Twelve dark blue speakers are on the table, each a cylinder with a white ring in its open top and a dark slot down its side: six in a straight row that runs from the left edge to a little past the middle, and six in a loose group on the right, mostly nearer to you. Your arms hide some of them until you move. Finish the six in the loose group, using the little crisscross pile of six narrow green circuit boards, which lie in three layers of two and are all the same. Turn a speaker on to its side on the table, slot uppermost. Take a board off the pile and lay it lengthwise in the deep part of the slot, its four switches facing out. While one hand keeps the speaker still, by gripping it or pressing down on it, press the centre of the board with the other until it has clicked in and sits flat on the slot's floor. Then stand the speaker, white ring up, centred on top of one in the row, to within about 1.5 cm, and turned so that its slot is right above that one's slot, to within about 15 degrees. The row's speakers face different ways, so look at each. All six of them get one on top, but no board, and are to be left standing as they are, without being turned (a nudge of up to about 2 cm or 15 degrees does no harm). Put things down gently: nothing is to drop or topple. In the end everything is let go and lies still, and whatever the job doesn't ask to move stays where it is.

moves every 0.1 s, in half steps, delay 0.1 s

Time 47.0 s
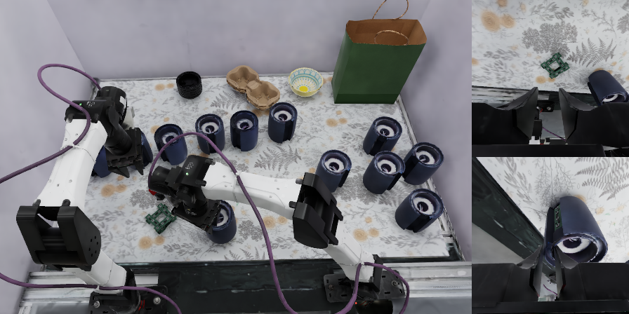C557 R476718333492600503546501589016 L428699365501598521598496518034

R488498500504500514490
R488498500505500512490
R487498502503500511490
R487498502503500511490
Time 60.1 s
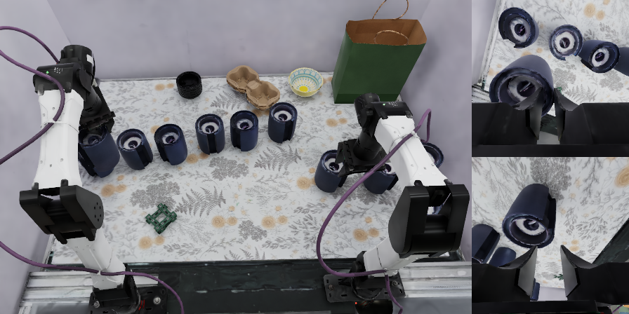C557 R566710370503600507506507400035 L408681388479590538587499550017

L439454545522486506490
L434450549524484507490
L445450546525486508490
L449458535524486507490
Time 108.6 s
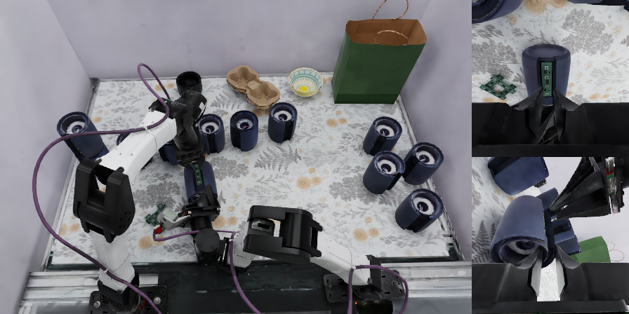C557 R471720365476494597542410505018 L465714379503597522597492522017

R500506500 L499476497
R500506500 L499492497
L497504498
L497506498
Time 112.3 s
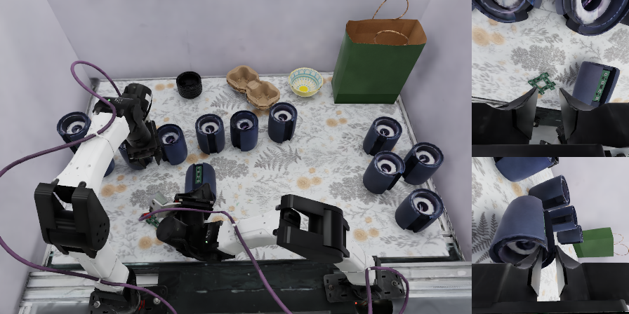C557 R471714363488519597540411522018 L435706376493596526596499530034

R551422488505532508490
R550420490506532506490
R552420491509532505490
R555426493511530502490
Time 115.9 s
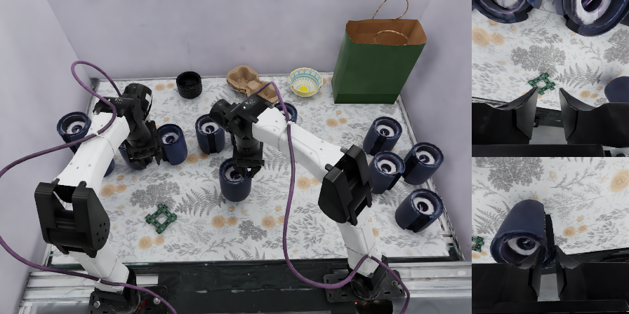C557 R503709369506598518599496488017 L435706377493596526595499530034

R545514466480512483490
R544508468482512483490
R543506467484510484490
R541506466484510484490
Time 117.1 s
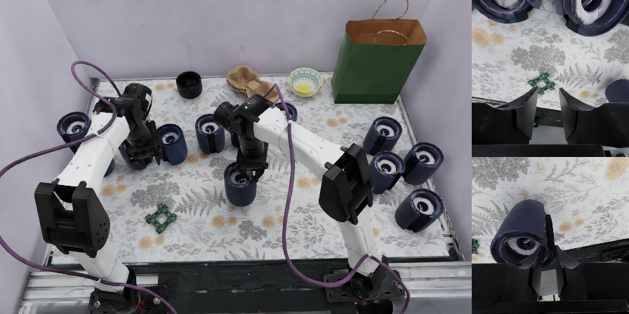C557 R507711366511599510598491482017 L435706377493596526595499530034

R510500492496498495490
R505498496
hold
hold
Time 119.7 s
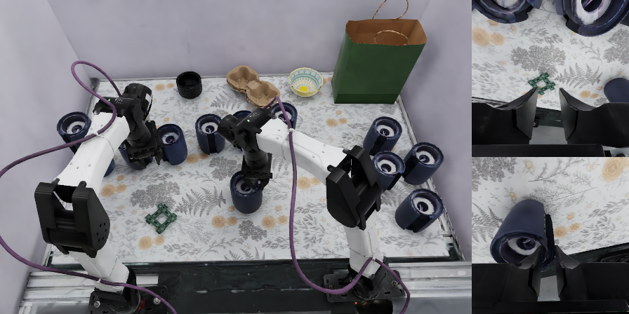C557 R510717364513598514598489484017 L435706377493596526595499530034

R490502508510502503517
R495510504
R497518501
R497518501
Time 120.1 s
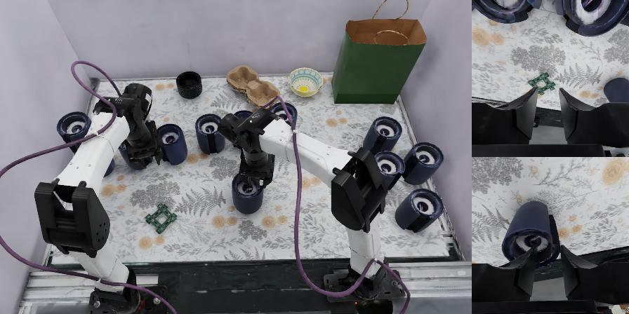C557 R509716365511597519598492483035 L435706377493596526595499530034

R497514501
R496512500
R496512500
R496500500501500503500
R496486500503500506500
R496470500506500510500 L514496496503498499500
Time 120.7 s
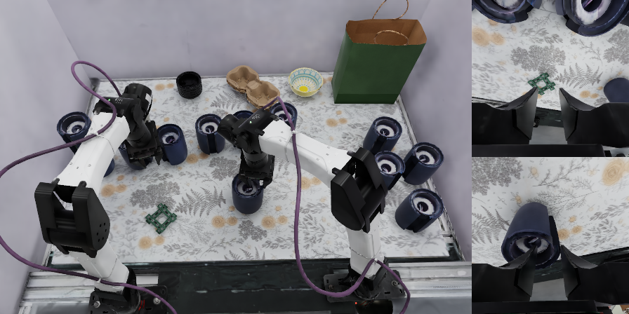C557 R509716365511597520598492482035 L435706377493596526595499530034

R496452500510500515500 L528492491504496500500
R497442498511500516500 L554490483509494501500
R498434499513500517500 L575486475513492501500
R499436497511500516500 L580484471518490501500
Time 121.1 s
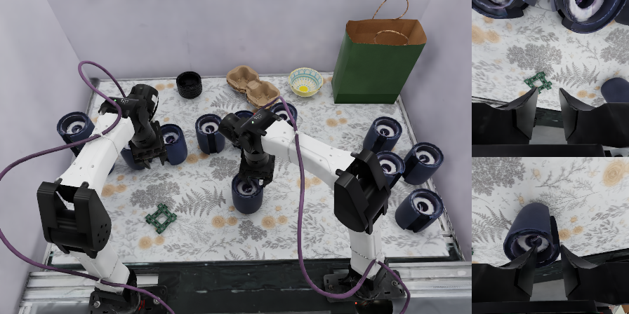C557 R508713365508597524598497481035 L442707375492596526595500530034

R512442495507504511500 L578478474522486502500
R529446489500510504500 L575478479527482502500
R542446488496514502500 L578482481527480502500
R542450488496512500500 L559488486522480502500
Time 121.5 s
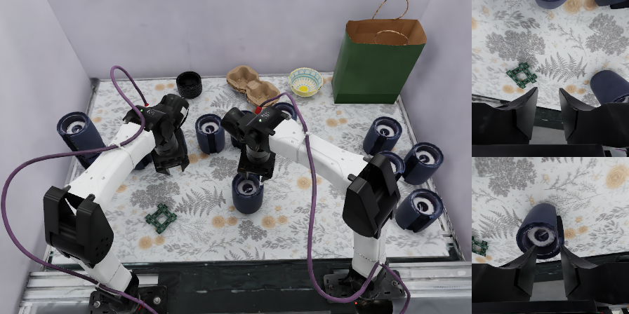C557 R507709366503596528598503479035 L454706370490594532595500531034

R562448490495518501500 L560488489521480501500
R580450491495526501500 L559486491521478503500
R598454491494532503500 L570486488521480503500
R591464484493526500500 L561488492519484504500
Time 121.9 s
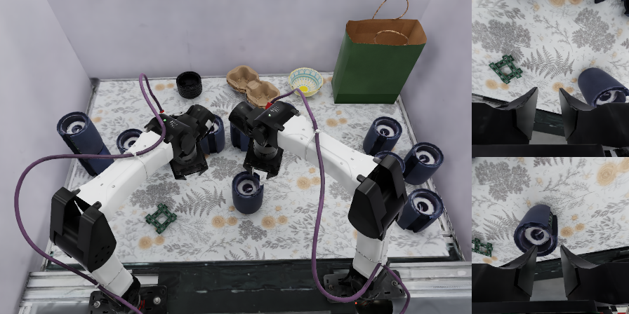C557 R513703368502596528594507468035 L467705366486591539593499537034

R595480477489526498500 L564488494517482503500
R596490475488526497500 L561488494518480506500
R608494475485532498500 L570486492518478506500
R589490478488526497500 L556488491515484506500
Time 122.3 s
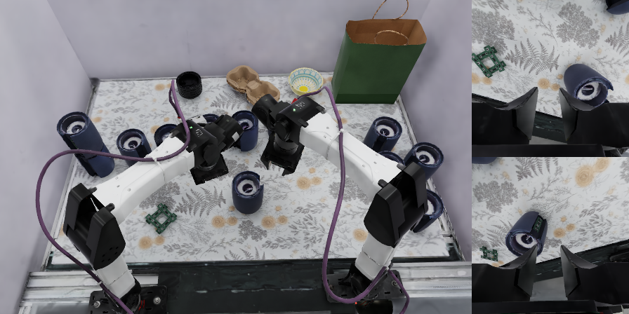C557 R523702368504596527590508457035 L478705364483588544592497540034

R589486478488526500500 L544498493513484505500
R592488473488526500500 L531506495512484507500
R608492471486530501500 L533508499514482508500
R588490473488524500500 L523504500512486507500
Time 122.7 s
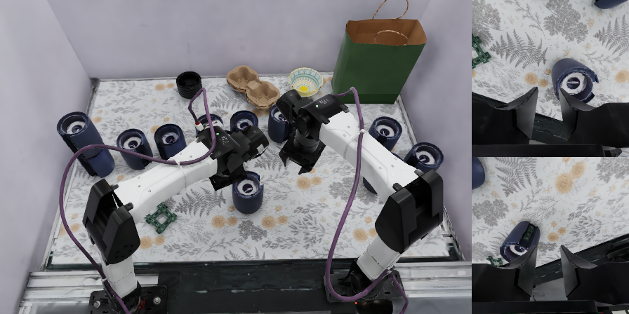C557 R535702369506597525582509443035 L487706362480586547590497544034

R583490473488522500500 L514506499509492505500
R586492469486524501500 L498506503507492504500
R600494468485530503500 L493510508507492504500
R583494470486524501500 L491510507507494504500
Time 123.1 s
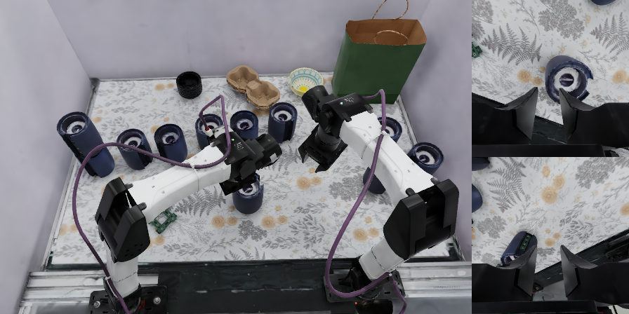C557 R547701370508597523572511431035 L492708361478585548588497546034

R579492465486520501500 L492510505506496506500
R579494465485520503500 L491510504504498505500
R596494464484526504500 L492506505504498505500
R578494462485520503500 L491508504504498505500
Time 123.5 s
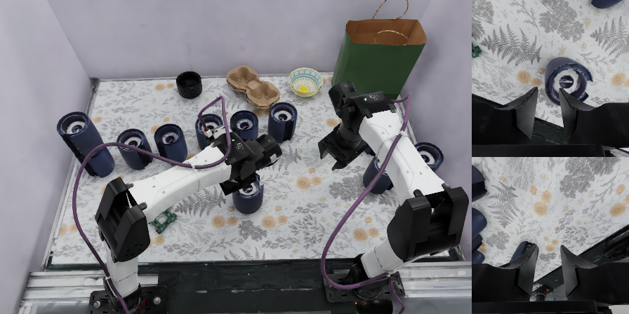C557 R559700372509597521560512421035 L492708361477584549588496548034

R570494460485516503500 L492506505504498505500
R570496460484516504500 L492506505
R585498462484524504500 L495502504
R598502463483530506500
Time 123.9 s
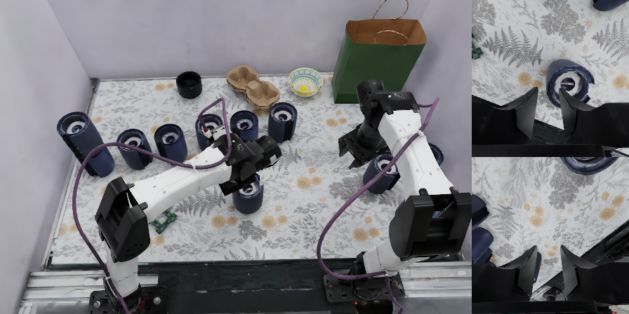C557 R571700372510598519547512413035 L491709362475583550587497549034

R586506465483526506500
R570508467484522507500
R548508470484512507500
R537506473486510508500
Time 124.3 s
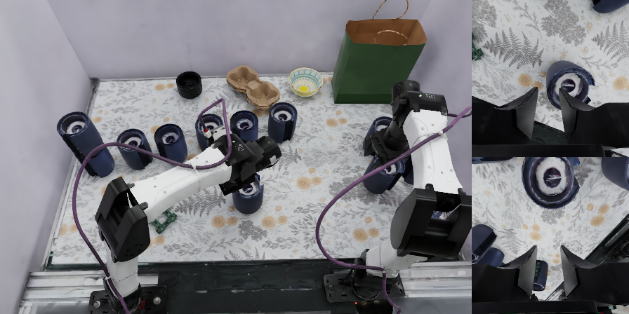C557 R587701371512598514529510405035 L491709362475583550587497549034

R530504476486508508500
R530504476487508506500
R527502479490506506500
R521496480491504507500
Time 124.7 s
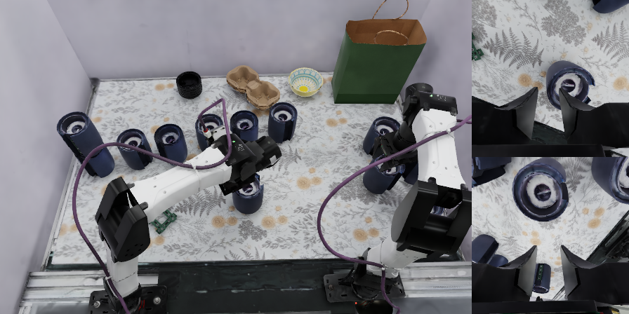C557 R591703370511599511523508403035 L491709362475583550587497549034

R516494481492502505500
R515496483492502505500
R516496484492502505500
R518494485492502505500
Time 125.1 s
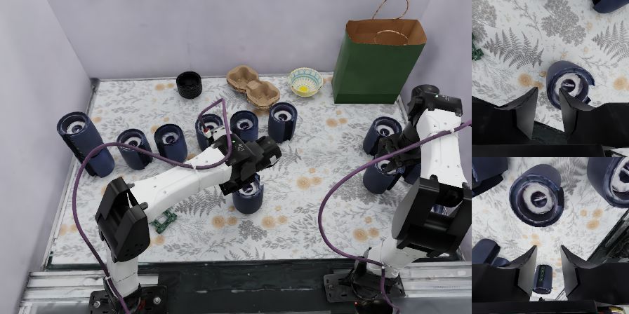C557 R593704370511599510520508402035 L491709362475583550587497549034

R515494486492502505500
R508490486495500504500
R505486487495498504500
R503486488
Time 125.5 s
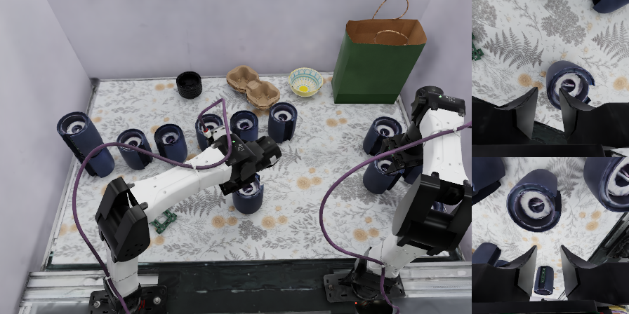C557 R595705370510599508517506402035 L491709362475583550587497549034

R504486486
R502486485496496502500
R502488485496496502500
R497494485494496503500
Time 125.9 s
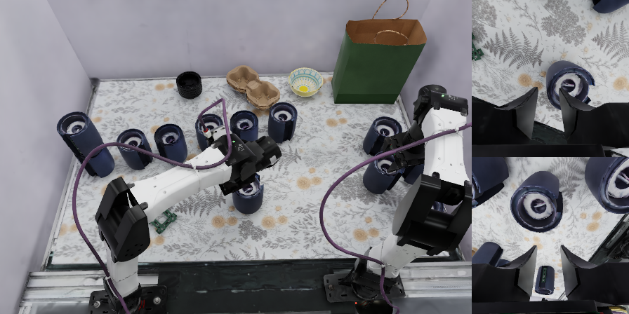C557 R596703370510599510517508402035 L491709362475583550587497549034

R496496486494498503500
R496498491
R498500496
hold
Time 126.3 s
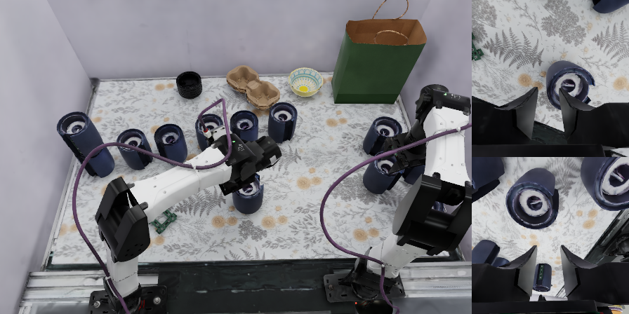C557 R596702368509599507519505402035 L491709362475583550587497549034

hold
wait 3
R508508502503506499500 L504506498498498503500
R515516502503510499500 L508512498495496504500
R530528501502518501500 L511520497494494506500
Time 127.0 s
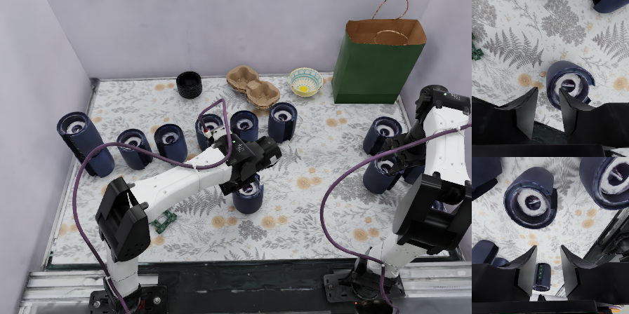C557 R596703368509599507518505402035 L491710362474583550587498549034

R538542502501524503500 L516516496494494506500
R533548499498522503500 L514510496495496504500
R522548499498518503500 L511506497
R508534502498510503500 L504506498498498503500
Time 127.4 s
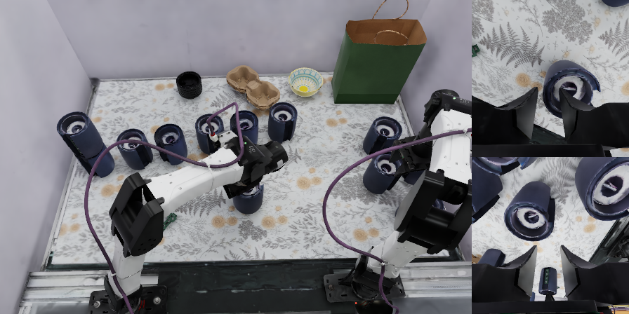C557 R602706368509599506509505401035 L492715362469583546586503551034

R502524501501506503500 L504508498498498503500
R500518500 L503512499497498505500
R499516497 L503512499497500505500
R498516496
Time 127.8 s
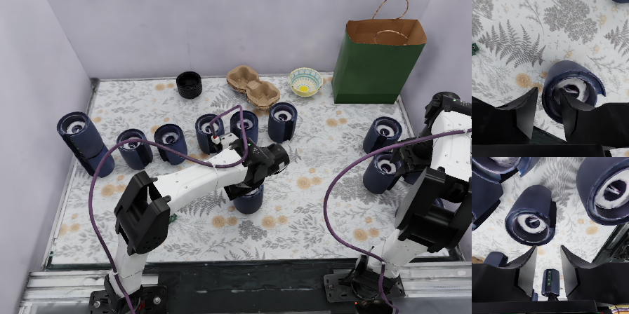C557 R602707369509599507507506400035 L492718362467583545585506552034

R497516494 L503496499
R496514495 L503496499
R499508497 L503496499
L503496499
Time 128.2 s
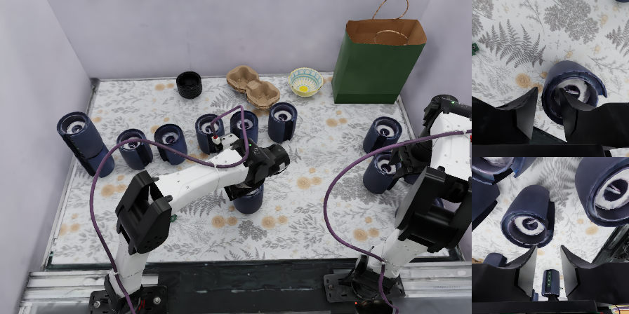C557 R602710368508600505506505400035 L492719362467583544585507552034

L503496499
L503496499499500502466
L503496499500500500466
L501496498500500500479
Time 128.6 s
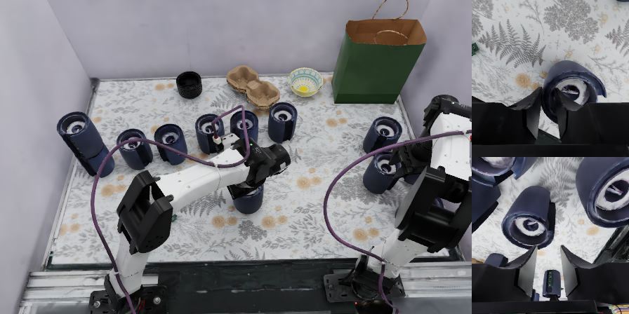C557 R602710368508600506505505400035 L493719362466583544585508552019

L502500501500500500484
L503500502501500498484
L503500502501500498484
L503500502
hold
L502484501
L502470501
L502448501502500497490
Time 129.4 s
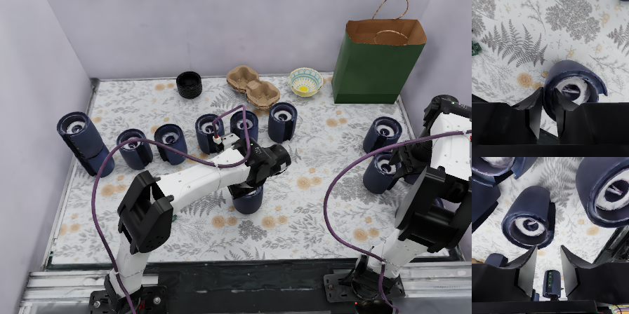C557 R602710368508600506505505400035 L492718361465583544585509551017

L502428501503500495490
L494406503504506493490
L483388509508510491490
L460382521511520490490
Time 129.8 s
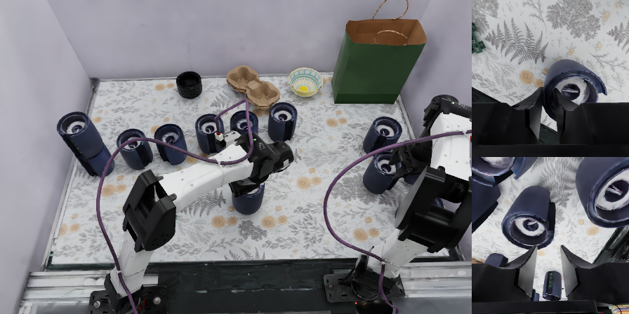C557 R602710368508600506505505400035 L493715361464584541585512551017

L441378525512526491490
L427372529514528488490
L412366534520528486490
L411372536520532486490
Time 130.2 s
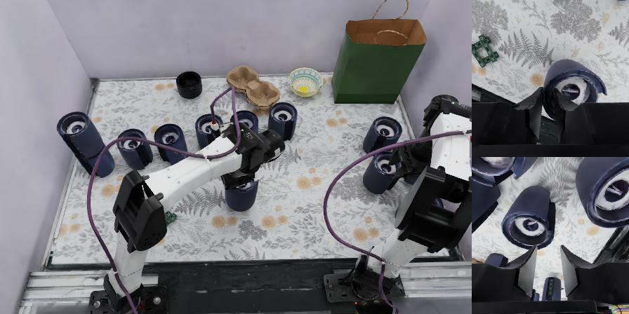C557 R602710368508600506505505400035 L487708363467585541590514542017

L427388533520532486490
L430398536520534486490
L433406539520534486490
L440410539521532484490
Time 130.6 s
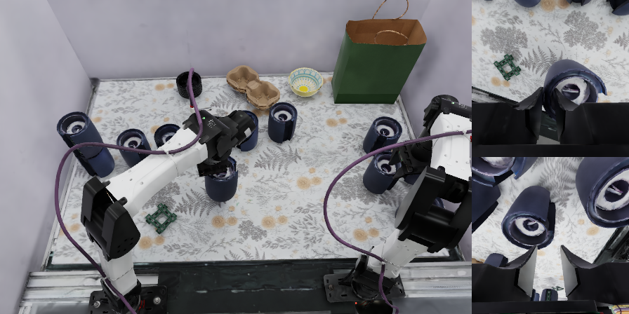C557 R602710368508600506505505400035 L474699367473585544594514531017

L437404544524534484490
L436400546526534483490
L442402543527534481490
L440402546529534482490
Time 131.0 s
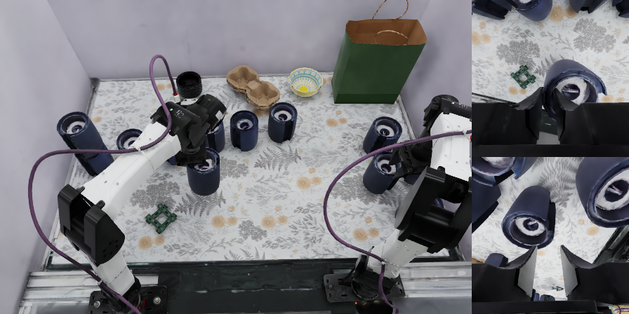C557 R602710368508600506505506400035 L462695371479587545597513519017

L441402549529536482490
L444404551529536482490
L444402555531538483490
L444396560535540484490
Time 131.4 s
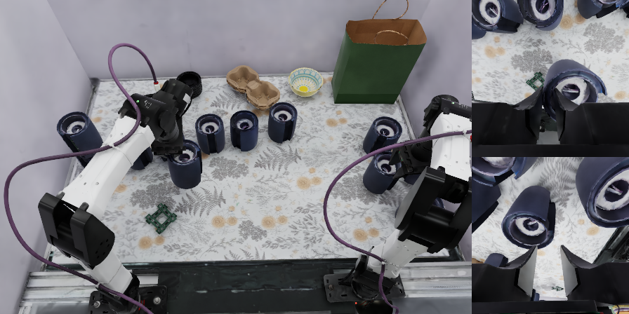C557 R602710368508600506505506400035 L450691375486589544599511509017

L448386565540540484490
L447382573542542483490
L447386578543542486490
L446396580540542487490
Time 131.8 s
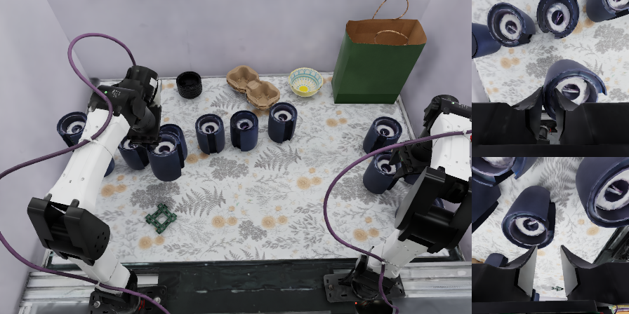C557 R602710368508600506505506400035 L437686381494589546600508497017

L467416564534536490490
L468430562530538492490
L466432561530540492490
L453426568531542490490
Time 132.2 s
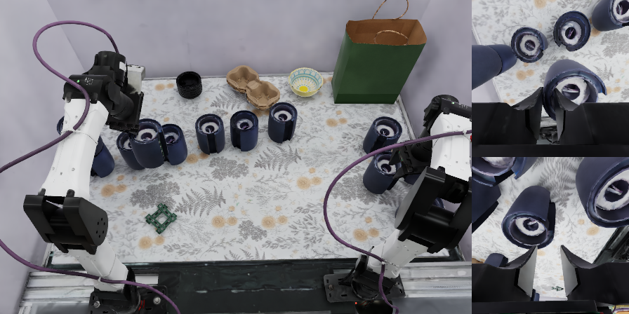C557 R602710368508600506505506400035 L427683388501588548599507486017

L461422563535536493490
L455426564535536495490
L461432558534538497490
L465434559532540493490
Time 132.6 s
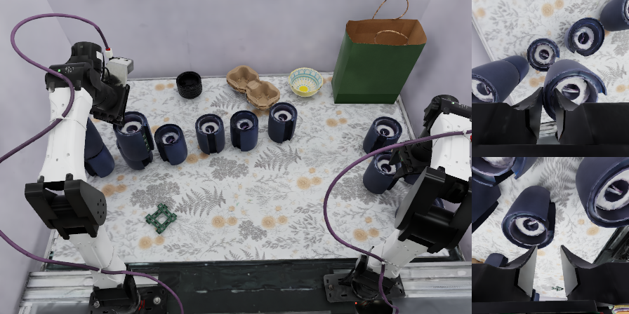C557 R602710368508600506505506400035 L416683396507588548596506474017

L477436551532536493490
L479442543531532495490
L490444533531530495490
L497442528531528495490
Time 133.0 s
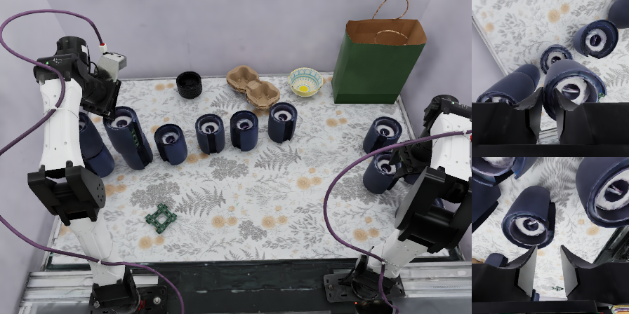C557 R602710368508600506505506400035 L410685402512588547593506465017

L500440528532526493490
L501436531532522493490
L502434529532518493490
L505436526532516493490
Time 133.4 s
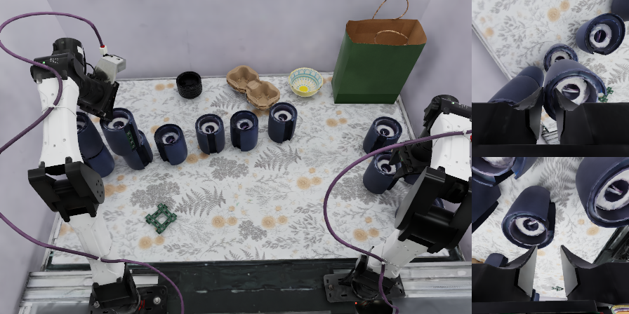C557 R602710368508600506505506400035 L407687403515588545591506458017

L508440521532516493490
L509444519532516493490
L510446522530514492490
L508442521532512493490
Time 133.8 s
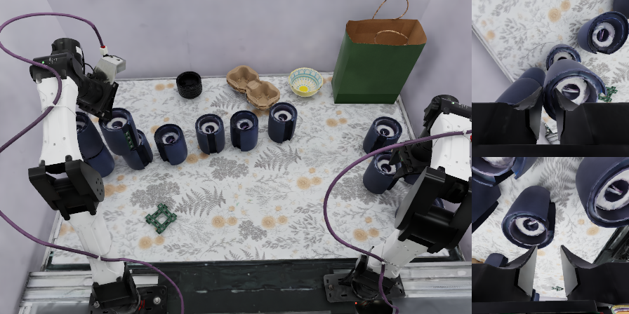C557 R602710368508600506505506400035 L406688404516588544589506455017

L510432522535512493490
L510432522535510493490
L511430520533510492490
L512426519533510492490
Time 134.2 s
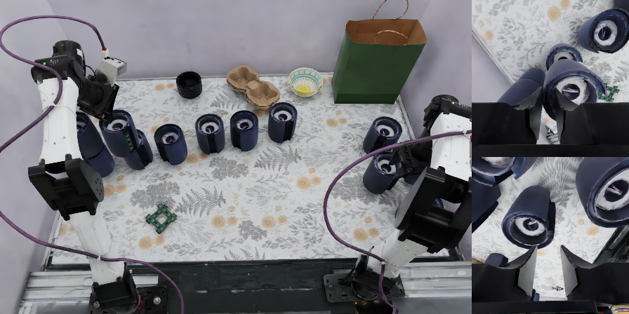C557 R602710368508600506505506400035 L406690404517588544589506454017

L514424520535510493490
L512426519532508493490
L514430515531506495490
L514434508525506496490
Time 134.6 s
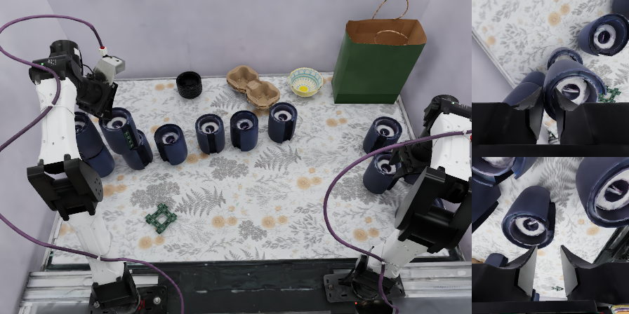C557 R602710368508600506505506400035 L406689406519586547588506453017

L512446503520504498490
L509468501510502499490
L502494504
L498512508
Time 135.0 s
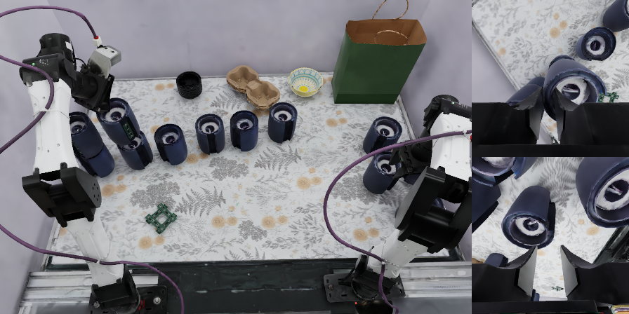C557 R602710368508600506505506400035 L408679406522580556587510452017

L496516507
L496516507
L496516507
L496516507
L496516507
L497518505
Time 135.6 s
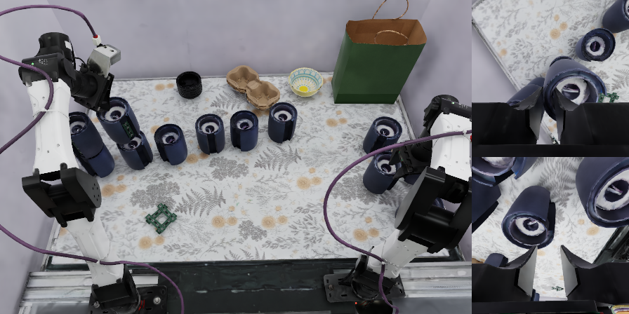C557 R602710368508600506505506400035 L408679406522579557587511452017

L496514502
L498508499
L498502496
L499502497
